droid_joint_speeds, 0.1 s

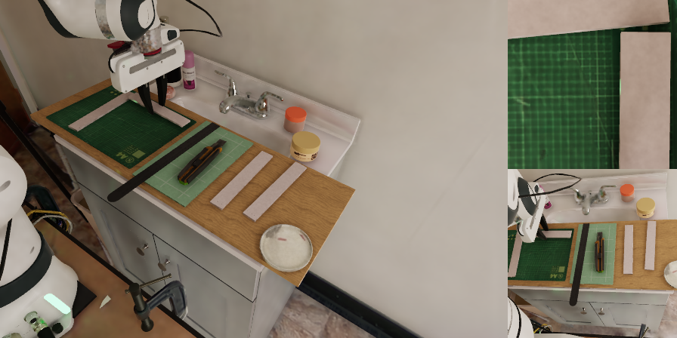R joints 2 8 16 -140 -9 149 -15, 465 153 39, 0 0 -100, 100 -5 0, 29. Camera -36 -420 533, 63 34 -70, 53 -85 7

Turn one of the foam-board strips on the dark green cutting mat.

[0.00, 0.00, 0.00, 0.00, -0.01, 0.01, 0.01, 0.73]
